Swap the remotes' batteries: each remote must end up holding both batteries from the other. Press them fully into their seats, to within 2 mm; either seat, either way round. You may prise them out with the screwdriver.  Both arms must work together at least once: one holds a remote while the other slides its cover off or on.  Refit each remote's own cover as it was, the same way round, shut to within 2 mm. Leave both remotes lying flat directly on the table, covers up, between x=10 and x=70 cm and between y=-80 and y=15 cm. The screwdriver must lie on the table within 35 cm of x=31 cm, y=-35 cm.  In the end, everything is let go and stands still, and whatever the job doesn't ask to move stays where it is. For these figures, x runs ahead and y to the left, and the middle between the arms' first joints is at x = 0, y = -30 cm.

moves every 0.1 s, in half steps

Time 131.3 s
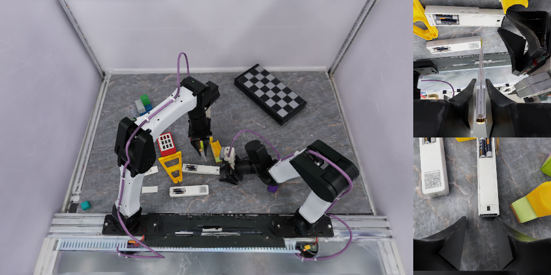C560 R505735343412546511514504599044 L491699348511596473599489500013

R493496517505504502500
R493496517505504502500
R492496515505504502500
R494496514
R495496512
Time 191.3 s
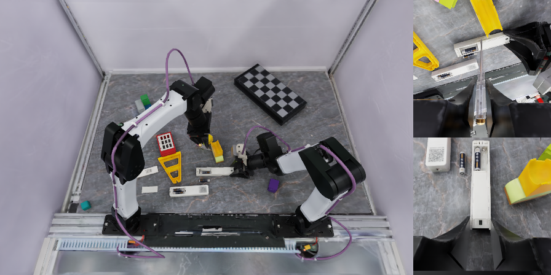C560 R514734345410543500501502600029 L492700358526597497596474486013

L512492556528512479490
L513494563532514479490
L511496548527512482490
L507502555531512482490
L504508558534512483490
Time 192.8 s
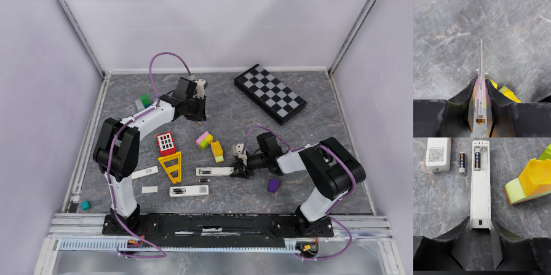C560 R515734345410543500501502600029 L489714397543574552589477461013

L480490577568508488490
L479490575571508489490
L474496569572506491490
L471504563572506496490
L471520555568504497490
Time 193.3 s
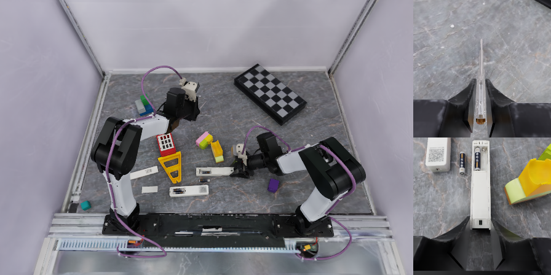C560 R515734345410543500501502600029 L482720410544550575589490455013

L471534546564504499490
L482540527554504496490
L494528514547506490490
L506512504539508489490
L511490499530510489490
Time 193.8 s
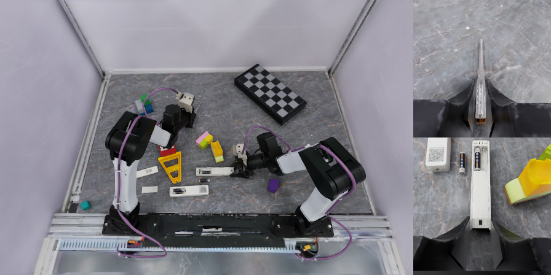C560 R515734345410543500501502600029 L478733415542532585590499456013

L511490495523508493490
L509494491517508494490
L507508487512508496490
L506522481504510498490
L505524479502510499490
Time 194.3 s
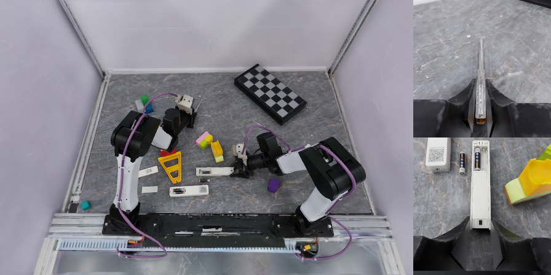C560 R515734345410543500501502600029 L478733417543523587590500456013

L505520479502510499490
L505526478498508501490
L504528476496508502490
L503528474495508503490
L505528473493508504490
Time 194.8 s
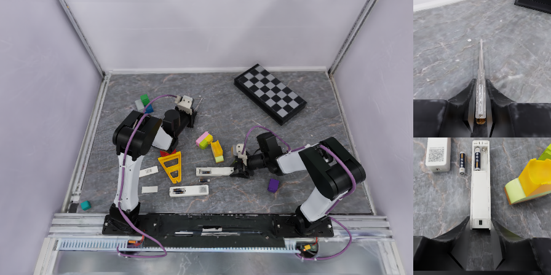C560 R515734345410543500501502600029 L478732418543519588590501456013

L504530471491510504490
L504530471491510504490
L504530471491510504490
L503530474491508504514
L504528476490508503512
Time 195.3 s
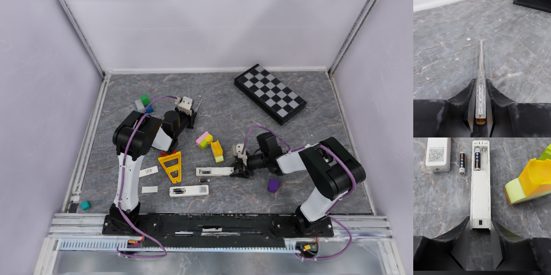C560 R515734345410543500501502600029 L478733417544518588589502455014

L504526480490506503510
L504512491496504500500
L504512491494504501500
L503512492496504500500
L504510494
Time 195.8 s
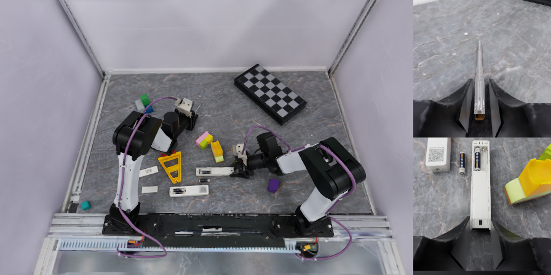C560 R515734345410543500501502600029 L478734416546520587588501453025

L504510494
L501510493
L496510491
L496510491
L496510493
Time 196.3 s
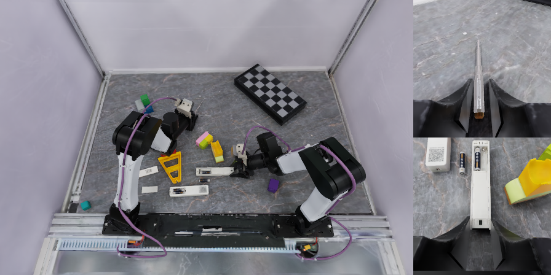C560 R515734345410543500501502600029 L478734415547520586588501452025

L497510495495498503476
L496510496495498503476
L496510496495498503485
L496510496495498503488
L496510496495498503488
L496510496495498503488
L496506497
L496506497
